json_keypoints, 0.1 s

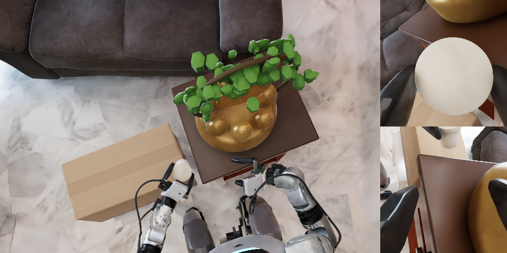R 243 -69 854, 44 75 -50, 83 -14 53, 66. L 302 93 793, 75 -58 -32, -66 -68 -32, 63. Camera 135 14 1859, 27 1 -96, -29 -95 -9
{"right": {"points": [189.8, -158.5, 913.1, 206.9, -62.8, 830.6, 279.1, -75.1, 876.5]}, "left": {"points": [211.5, 162.3, 831.0, 274.7, 64.9, 779.5, 329.2, 121.5, 806.4]}}

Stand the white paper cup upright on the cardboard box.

{"right": {"points": [180.7, -165.9, 910.7, 201.5, -68.7, 830.8, 273.9, -86.8, 874.3]}, "left": {"points": [216.2, 164.4, 822.8, 285.0, 73.0, 768.9, 334.1, 132.3, 790.1]}}
